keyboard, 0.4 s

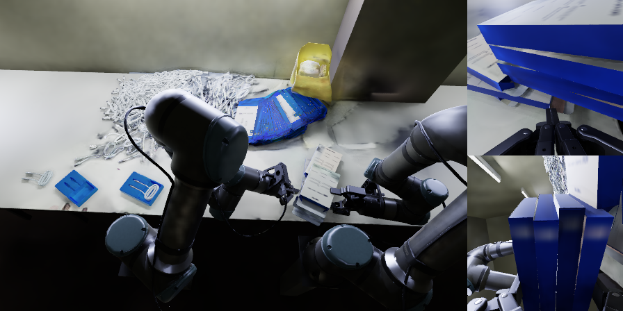R 310 834 363, -98 -5 20, -7 99 -14, 78. L 222 898 414, 79 61 7, 6 4 -100, 1. Camera 939, -1 84 54, 100 1 0

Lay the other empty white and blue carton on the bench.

R> d11 r4 w18 x40 L> x1
